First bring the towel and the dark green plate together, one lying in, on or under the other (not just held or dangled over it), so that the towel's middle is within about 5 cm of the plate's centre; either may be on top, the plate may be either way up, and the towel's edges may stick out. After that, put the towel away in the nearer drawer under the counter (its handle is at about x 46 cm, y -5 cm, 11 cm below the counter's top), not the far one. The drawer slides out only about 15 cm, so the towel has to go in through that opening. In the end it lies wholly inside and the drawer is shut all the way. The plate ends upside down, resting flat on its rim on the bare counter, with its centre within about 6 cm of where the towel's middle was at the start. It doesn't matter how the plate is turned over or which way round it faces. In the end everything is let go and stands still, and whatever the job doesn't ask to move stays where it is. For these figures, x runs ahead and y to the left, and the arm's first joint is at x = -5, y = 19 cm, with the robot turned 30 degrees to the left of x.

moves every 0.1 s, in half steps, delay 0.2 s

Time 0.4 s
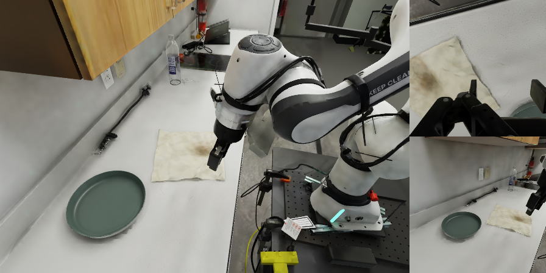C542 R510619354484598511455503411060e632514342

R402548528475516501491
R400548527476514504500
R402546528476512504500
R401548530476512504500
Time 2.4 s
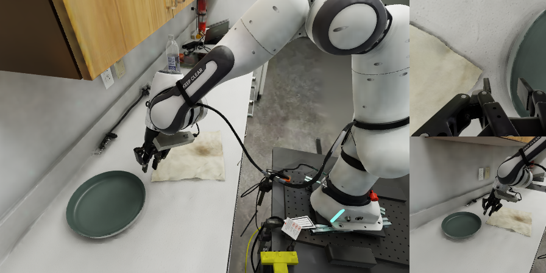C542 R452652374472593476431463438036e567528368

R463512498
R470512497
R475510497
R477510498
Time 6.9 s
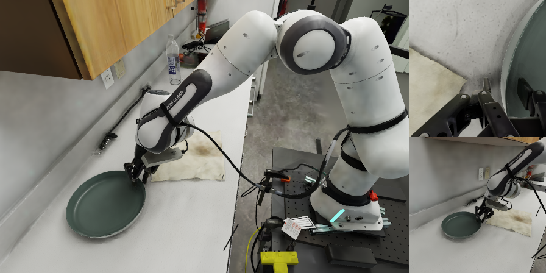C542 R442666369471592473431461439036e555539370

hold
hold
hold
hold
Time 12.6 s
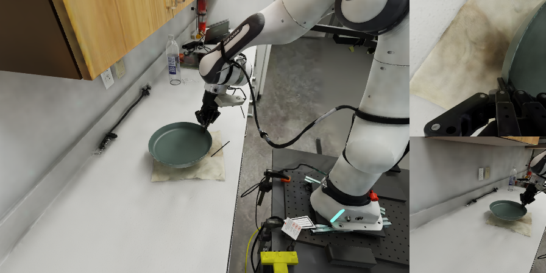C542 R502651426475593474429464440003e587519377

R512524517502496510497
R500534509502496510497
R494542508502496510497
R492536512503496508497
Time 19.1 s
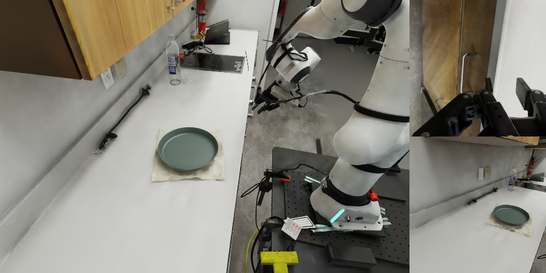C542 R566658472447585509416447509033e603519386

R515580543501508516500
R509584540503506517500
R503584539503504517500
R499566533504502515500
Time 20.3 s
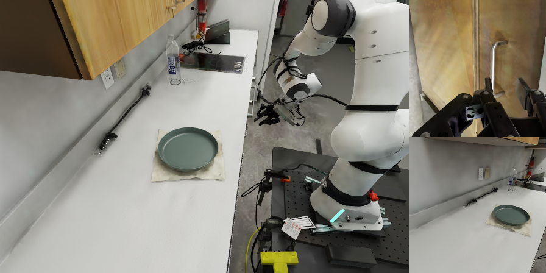C542 R572682479439578512424437517033e601534408

R494526522506502510500
R493522519506502510500
R494516517505502509500
R494510517505502507500
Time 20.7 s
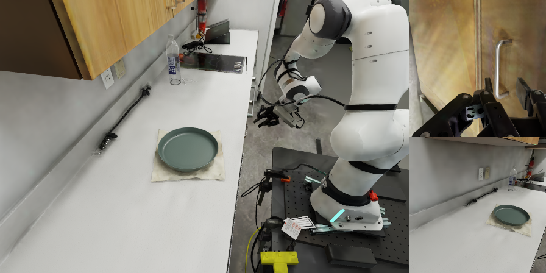C542 R572685480437577513425436517033e601536410

R492506516505500507500
R492504516505500507500
R491504514505500507500
R495506511504502506500
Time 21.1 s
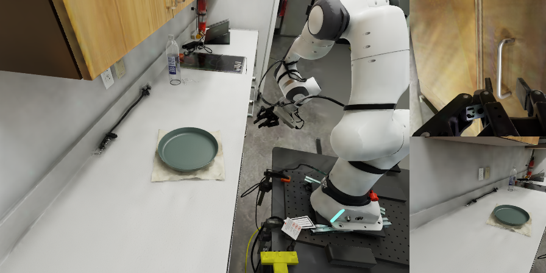C542 R572686480437576513426435517033e601537411

R499506506
R500504504
hold
hold
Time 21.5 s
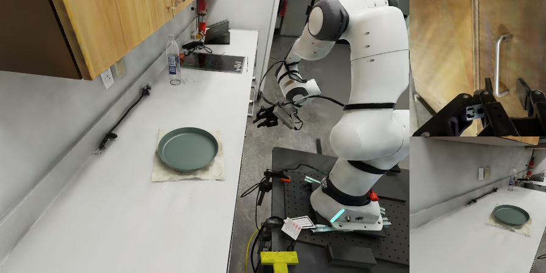C542 R571687482435574515428433517033e602538413

R498496499
R499498497
hold
hold
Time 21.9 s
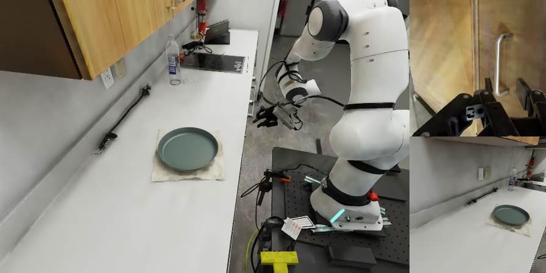C542 R571687482434574515428433517033e602539413

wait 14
R502496501
R485520504
R470538507
R468544507
R466556510
R468560516
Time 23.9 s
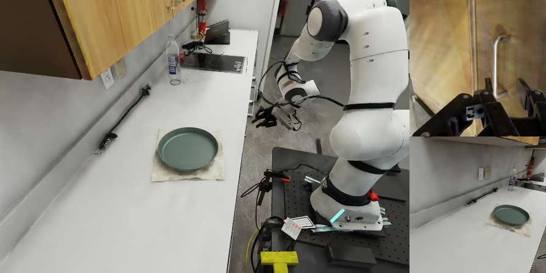C542 R569687482434574515429432518033e601539413

R472560522
R476554522
R481548522
R481544520
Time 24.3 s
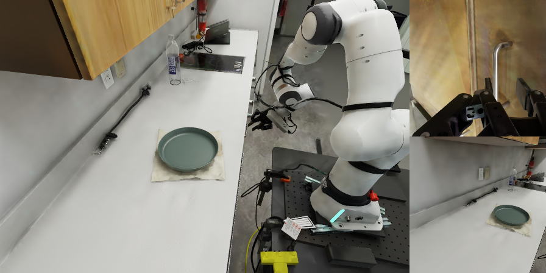C542 R565692481434574515428433518033e599542415

R484540519
R483538516
R483538516
R483538516
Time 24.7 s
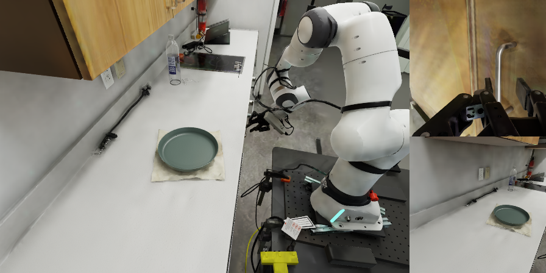C542 R562695482434574515428433518033e597545417

R488536516
R491532514
R494528513
R497524512
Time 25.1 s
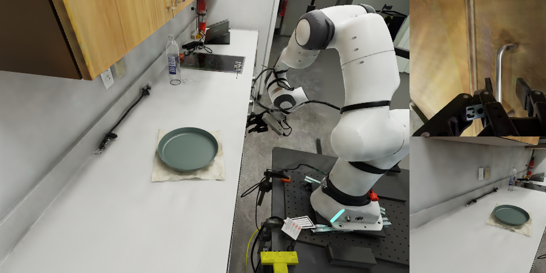C542 R561697483434574515428433518033e596547418

R497522512
R497522512
R496520509
R498516508
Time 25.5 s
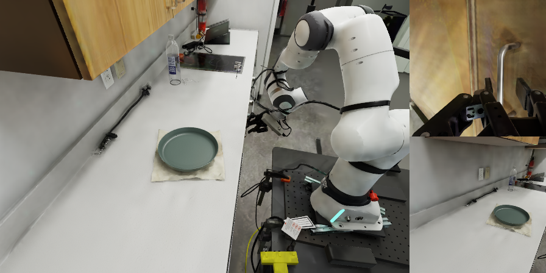C542 R560698483435574515428433518033e596548419

R499510506
R502502505
R503496504
R502494501
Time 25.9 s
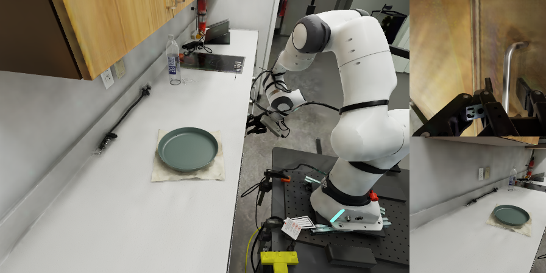C542 R560701484435574515427433517033e596550420

R501494498
R500494496
R498494495
R498494495
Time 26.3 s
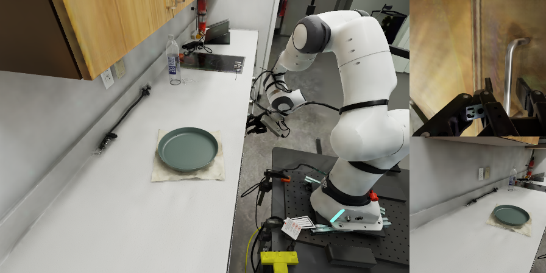C542 R560701485435574515428433517033e596550421

R500496496
R500496496
R502496496
R502496496
R502496496
R502496496
R502496496
R502496496
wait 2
R500500500500500500468
R500502500500498500468
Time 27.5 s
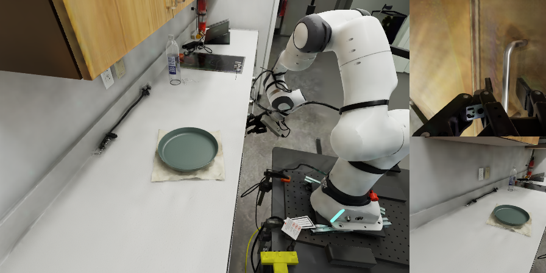C542 R560700484435574515428433517033e596550420

R500502500500498500471
R500502500500500500481
R500502500500500500490
R502502501500500500492
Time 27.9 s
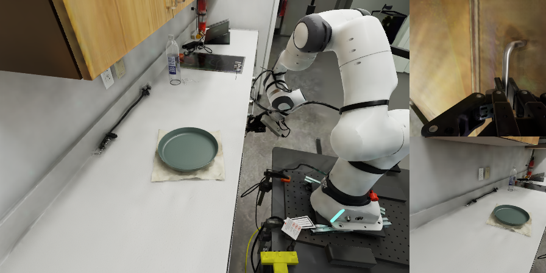C542 R560700484434574515428433517009e596550420

R502502501500500500492
R502502501500500500492
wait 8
R517502497
R532502493
R560502487
R587502480
R587502480
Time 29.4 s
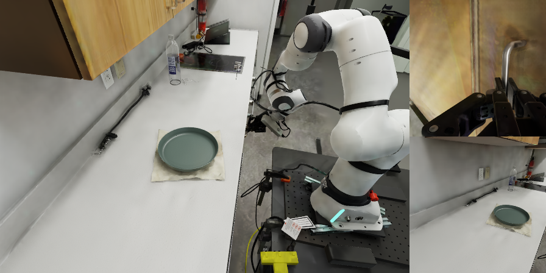C542 R561700484434574515428432516009e597549420

R602502478
R607502477
R590502479
R590502479
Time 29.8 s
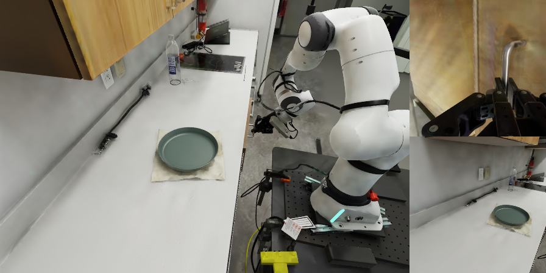C542 R571700482433573515429432516009e601548420

R587502482
R579502483
R562502488
R554502489
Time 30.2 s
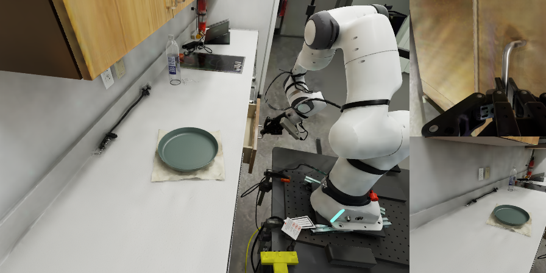C542 R582700479433573515429432516009e605547420

R549502491
R545502491
R542502492
R539502492
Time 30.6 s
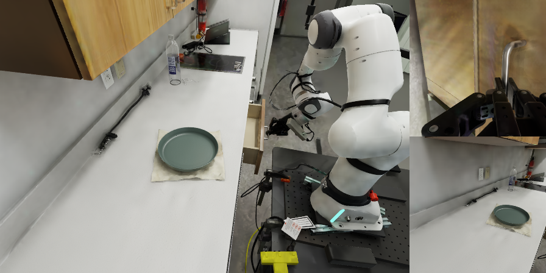C542 R589700478433573516429432516009e608547421

R539502492
R537502493
R537502493
R534502494
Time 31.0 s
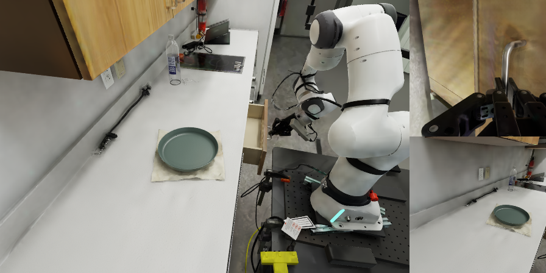C542 R592700477433573516429432516009e610547421

R529502494
R524502496
R520502496
R517502497
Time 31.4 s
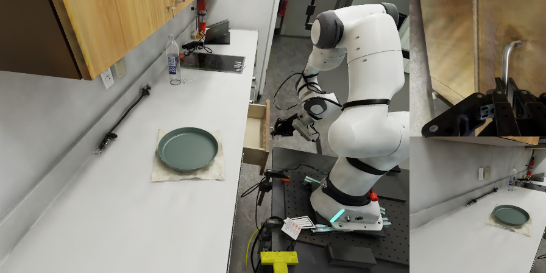C542 R595700476433573516429432516009e611547421

R514502498
R514502498
R514502498
R514502498
R514502498
R514502498497500496525
R512502499497500496525
R512502499497500496523
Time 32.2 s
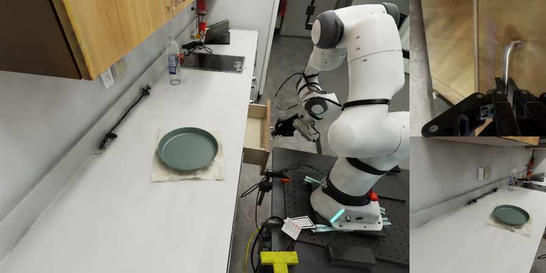C542 R596700476434573516429432516010e611547421

R501500498498500499514
R491500500
R488500501
R487500500
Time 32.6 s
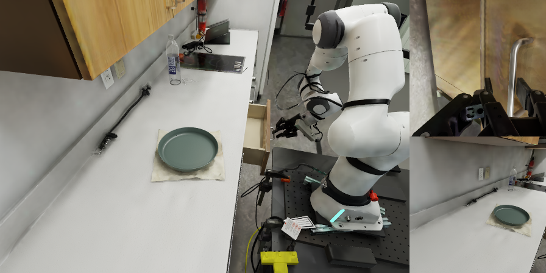C542 R599701476435574516428433516033e612547421

R488500501
R491500500
R495498502
hold
